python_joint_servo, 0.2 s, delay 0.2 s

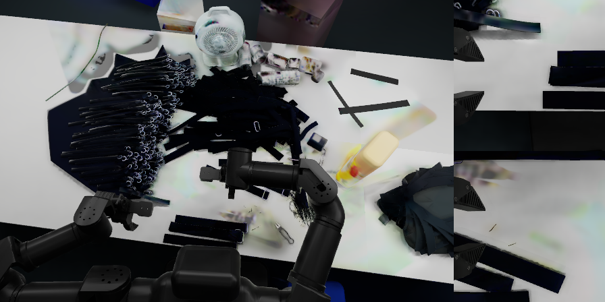R joints -102 -24 108 -105 -74 70 22, 408 -61 73, -1 1 -100, 100 -4 -1, 47. L joints -47 96 -57 -151 5 52 -72, 256 315 111, 0 -1 -100, -100 9 0, 42. Camera 79 -48 1267, 39 1 -92, 5 -100 1
right.servo_j([-1.772, -0.427, 1.877, -1.824, -1.285, 1.229, 0.385])
right.gripper.move(0.047)
left.servo_j([-0.822, 1.683, -0.998, -2.635, 0.084, 0.903, -1.262])
left.gripper.move(0.042)

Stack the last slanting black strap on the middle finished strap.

right.servo_j([-1.836, -0.448, 2.006, -1.712, -1.074, 1.076, 0.634])
right.gripper.move(0.048)
